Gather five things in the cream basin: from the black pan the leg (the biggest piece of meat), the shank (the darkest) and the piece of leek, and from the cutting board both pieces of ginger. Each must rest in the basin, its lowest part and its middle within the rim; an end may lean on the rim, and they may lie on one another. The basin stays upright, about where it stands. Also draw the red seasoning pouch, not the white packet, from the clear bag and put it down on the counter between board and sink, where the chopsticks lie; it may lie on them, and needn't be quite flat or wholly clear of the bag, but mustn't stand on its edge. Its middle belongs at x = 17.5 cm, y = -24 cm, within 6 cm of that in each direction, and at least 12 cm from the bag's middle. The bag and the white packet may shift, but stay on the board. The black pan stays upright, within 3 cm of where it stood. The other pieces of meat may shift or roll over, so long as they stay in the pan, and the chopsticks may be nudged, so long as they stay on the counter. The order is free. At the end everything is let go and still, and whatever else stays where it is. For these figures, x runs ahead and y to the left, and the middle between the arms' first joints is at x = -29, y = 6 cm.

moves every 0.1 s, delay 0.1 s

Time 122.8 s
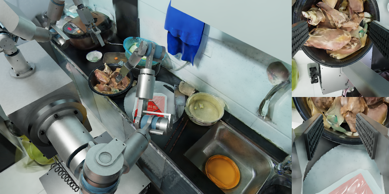C551 R465702452463586536560492579040e501670357 L435679500532593482561465429072e367660505

R510494496501504501500 Le493496504
R509495496500504500500 L500500500500500500489
R510494495500504500500 L500499500500500500489
R511493495501504500500 L500499500500500500493
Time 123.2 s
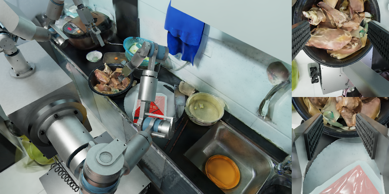C551 R470699451465585539565492575040e503671355 L434679500532593482561465429064e365659506

R512493495501505501500
R512493495500505501500
R511493495500505500500
R511493495501505500500
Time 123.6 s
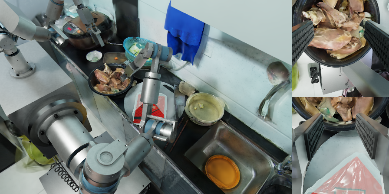C551 R474696448467584542571492570040e505672353 L435679500532593482560465428061e365659506

R511493495501504501500
R511493495500504501500 L500499500500500500489
R511493495500505500500 L500499500500500500489
R511493495501505500500 L500500500500500500492
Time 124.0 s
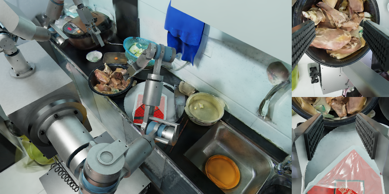C551 R479693446469584545575492565040e507673352 L435679500532593482560465428054e365659506

R511493495501505500500
R512493495501505501500 L500499500
R512493495501504501500
R511493495500504500500
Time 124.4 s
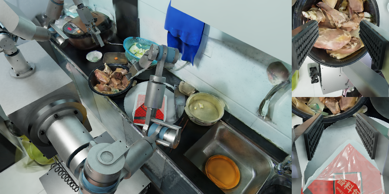C551 R484690444472583549580492560040e508673350 L435679500532593482560465428050e365659506

R511493495500505500500e498500500
R511493495501505501500e498502499 L500500499500500500489
R510493495501504501500 L500500499500500500489
R510493495500504500500 L500499500500500500493e496497502
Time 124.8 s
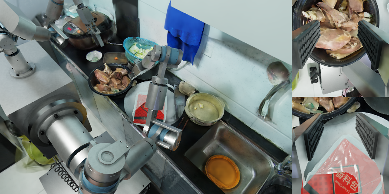C551 R488687442475582551584492554040e509674349 L435679500532593482561465429043e365658506

R510493496500504500500 Le496497502
R509494496501504500500
R508495496501504501500
R507495497500503501500
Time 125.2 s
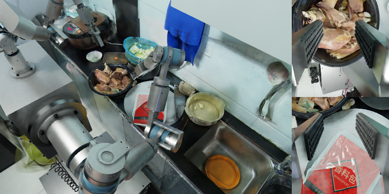C551 R492684440477582553587492549040e510674349 L435679500532593482561465429039e364658506

R507496497500503500500
R506496497
R506497498500502500500
R505497498e496500502 L501500500
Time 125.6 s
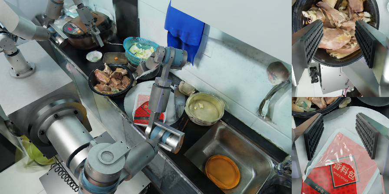C551 R495683439479582554589493546040e511673348 L435679500532593482561465429039e364658506

R504497498500502500500e495501502
R502497499 L500500500
R503498499500501500500 L500499500
R503498498500502500500
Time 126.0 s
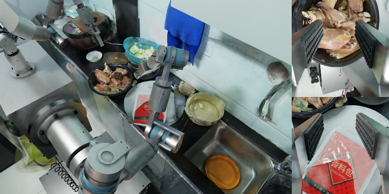C551 R497682438480582554590493543040e510673349 L435679500532593482560465428039e364658506

R503498498
R503499499
R503499499501501501500
R502498499
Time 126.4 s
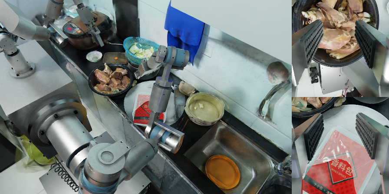C551 R498681438481581555591493542040e511673349 L435678500532593482560465428039e364658506

R502499499
R502499499500501500500
R502499499
R501499499
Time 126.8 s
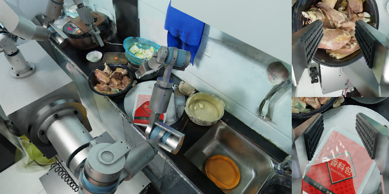C551 R499680437481581556591493541040e511673348 L435678500532593482560465428039e364658506

R502499499
R502499499500501500500
R502499499e495500503
R502498499500501500500e495500503
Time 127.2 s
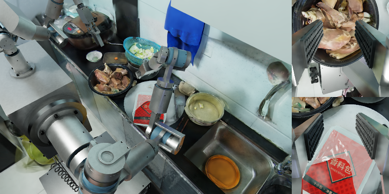C551 R500680437482581556591493540040e511673348 L435678500532593482560465428039e364658506

R501498500
L500500500
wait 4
L502503497501501501500e502501499
L509512490502505502500e509503497
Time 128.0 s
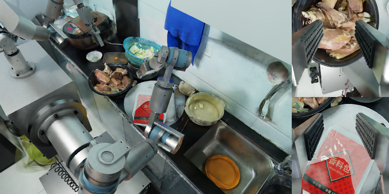C551 R500679437482581556592493539040e510673349 L435679500532593482560465428039e365658506

L517524482503511505500e517506494
L523535473504517507500e524507492
L526542465505521508500e529509488
L526547459507523508500e533510485
